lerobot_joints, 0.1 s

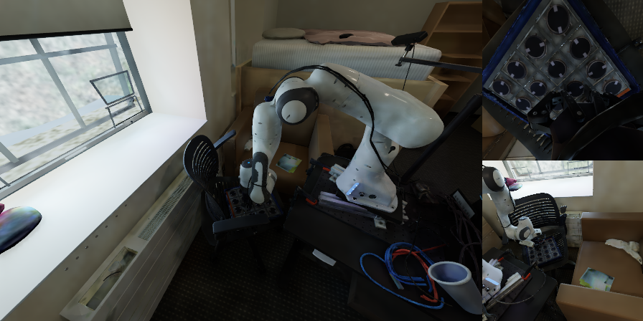R joints 23 71 1 -114 12 183 3, 425 164 -250, -3 -2 -100, -12 99 -2, 45. Camera 117 684 618, 44 -63 -65, -82 -57 0
{"j1.pos": 23.3, "j2.pos": 70.6, "j3.pos": 0.7, "j4.pos": -113.9, "j5.pos": 12.1, "j6.pos": 183.0, "j7.pos": 3.5, "grip.pos": 51}

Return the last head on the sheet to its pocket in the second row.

{"j1.pos": 23.2, "j2.pos": 70.4, "j3.pos": 0.8, "j4.pos": -114.3, "j5.pos": 12.0, "j6.pos": 183.2, "j7.pos": 3.5, "grip.pos": 36}
